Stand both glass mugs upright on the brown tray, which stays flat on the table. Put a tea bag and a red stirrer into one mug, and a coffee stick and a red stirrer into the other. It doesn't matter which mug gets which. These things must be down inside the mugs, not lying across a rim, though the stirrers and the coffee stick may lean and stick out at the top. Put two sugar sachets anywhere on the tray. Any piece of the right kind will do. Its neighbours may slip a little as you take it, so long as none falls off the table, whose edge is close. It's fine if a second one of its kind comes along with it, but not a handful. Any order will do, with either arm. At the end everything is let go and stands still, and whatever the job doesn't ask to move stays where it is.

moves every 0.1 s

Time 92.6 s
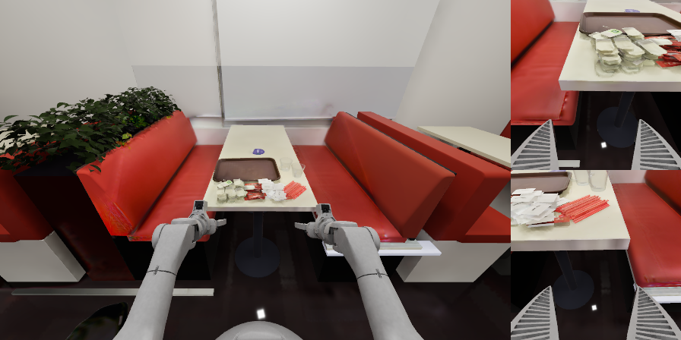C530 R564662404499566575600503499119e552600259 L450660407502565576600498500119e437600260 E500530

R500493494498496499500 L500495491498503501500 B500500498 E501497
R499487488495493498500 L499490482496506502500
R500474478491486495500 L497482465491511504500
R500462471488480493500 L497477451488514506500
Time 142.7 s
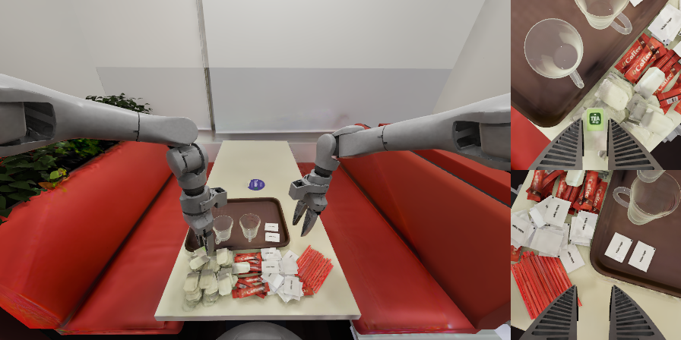C530 R540641379480598493466500594050e599531315 L456640355500600499571500430036e410505315 E500530

L503499501
L502499500
L502499500
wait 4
L502497506504500497500
L504493512507500494500
L507487523512499487500
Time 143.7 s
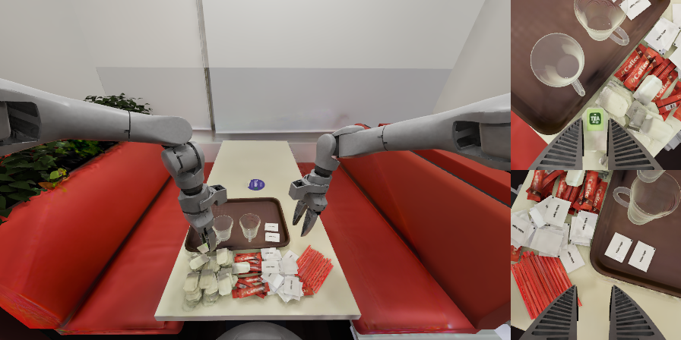C530 R540641379480598493466500594050e599531315 L459637359507600507570501429036e404506310 E500530

L509482531517499482500
L509481533519499480500e450512452
L510482532519499480500
L510483532519498479500
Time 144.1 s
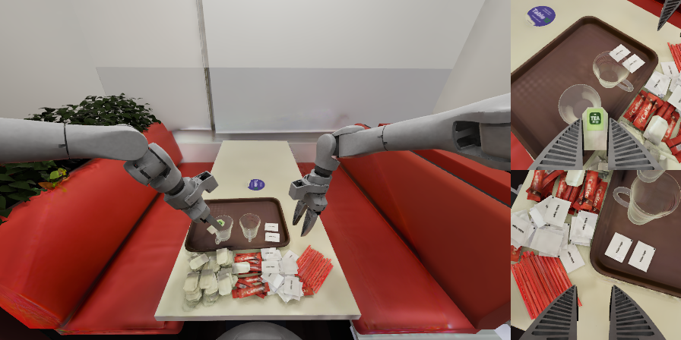C530 R540641379480598493466500594050e599531315 L464629375533588534570502428036e387511294 E500530

L509487531518498479500
L507500530518498480500
L507510530518499481500
L502526516510499488500
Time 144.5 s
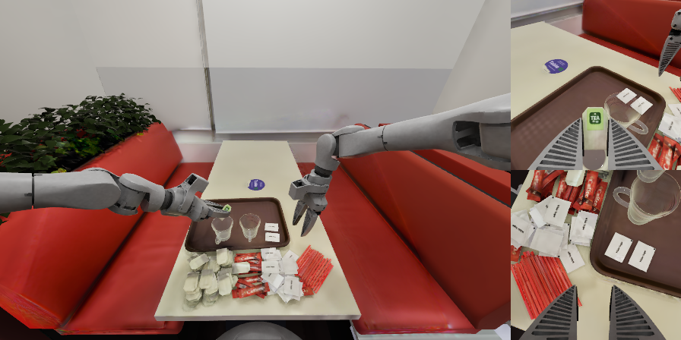C530 R540641379480598493466500594050e599531315 L469627388554564555571501429036e381521285 E500530

L498536505503499495500
L499534499
L499529498
L498521498
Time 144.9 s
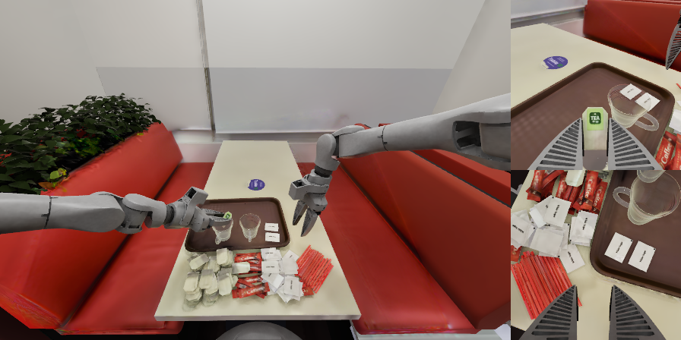C530 R540641379480598493466500594050e599531315 L469638389556561556571500429036e383527290 E500530

L498515498
L497509498500499500514
L497505499500499500509
L496504499
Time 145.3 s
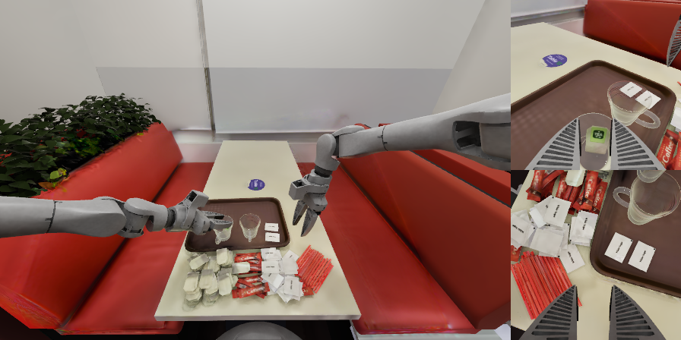C530 R540641379480598493466500594050e599531315 L469640389556561556571500430045e384528291 E500530

L496504499
L497504499
L496504499
L497503499
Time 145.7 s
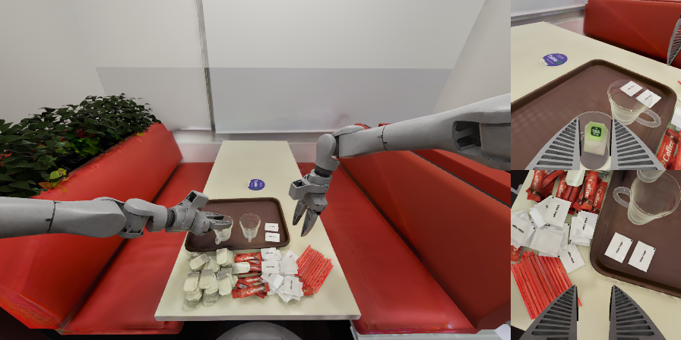C530 R540641379480598493466500594050e599531315 L469640389556561556571500430045e384528290 E500530

L498501500
hold
hold
L497493497
L494486494
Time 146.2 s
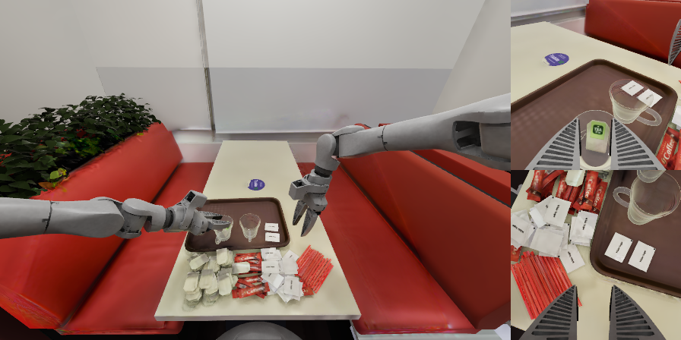C530 R540641379480598493466500594050e599531315 L468639388555561557572500430045e383527288 E500530

L492472487499501501500
L489461481498502502500
L504469469495506509491
L521482459492510517491
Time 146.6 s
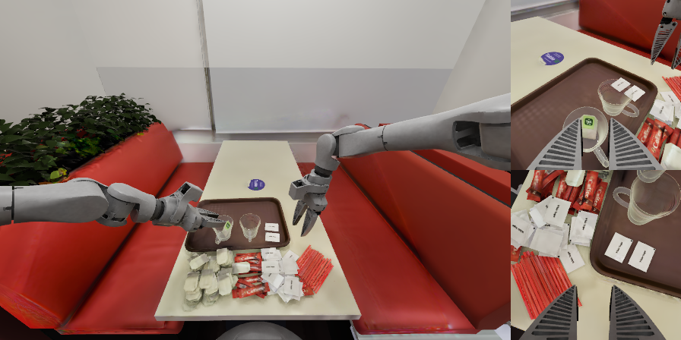C530 R539641379480598493466500594050e599531315 L467629377552570549568502426038e380520281 E500530

L535493452490514520500
L540499451489516521500
L541502450488516522500
L542503450489517523500
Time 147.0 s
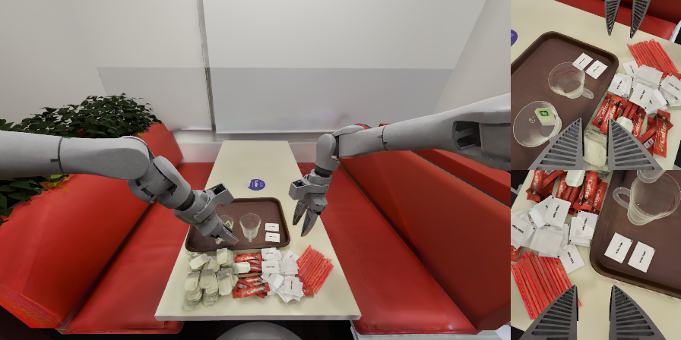C531 R538641379480598493466500594050e597531316 L480630357536589527552505415036e390510296 E500530

L541507450489518523500
L539510452489517522500e584482562
L538516454490516521500e595489551
L536523453489516521500
